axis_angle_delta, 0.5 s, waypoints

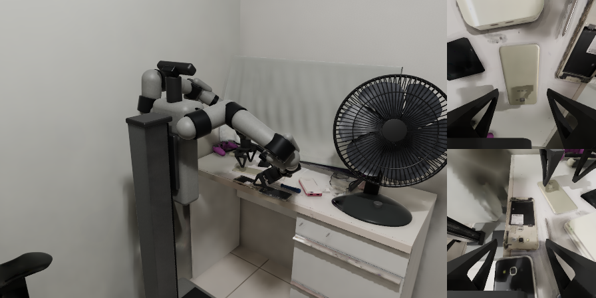R 358 -158 37, 2 79 -61, 100 -2 1, 89. L 471 12 46, 1 -7 -100, -99 -17 0, 89. Camera -835 -954 715, 71 61 -34, 65 -76 0

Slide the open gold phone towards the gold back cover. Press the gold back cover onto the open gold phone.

right position: -0.2 0.6 0.0; rotation: 0.96 0.01 -0.27 1.8; gripper: 9.0
left position: 0.1 -0.3 -0.8; rotation: -0.13 -0.05 0.99 2.8
